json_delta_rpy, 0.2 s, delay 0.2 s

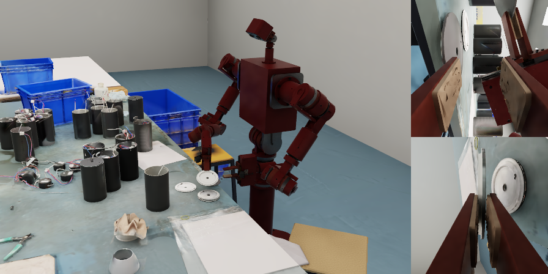R 375 178 84, 31 89 -34, -10 -32 -94, 5. L 270 146 38, 100 -5 0, 0 1 100, 29. Camera 948 1740 843, -32 -88 -34, -94 34 0

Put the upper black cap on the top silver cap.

{"right": {"position": {"x": -0.4, "y": 5.5, "z": -0.7}, "rotation": {"roll": -1.1, "pitch": 0.6, "yaw": 0.2}, "grip": 0.00}, "left": {"position": {"x": -0.4, "y": 0.1, "z": -4.9}, "rotation": {"roll": -0.1, "pitch": 0.1, "yaw": 0.0}, "grip": 0.38}}
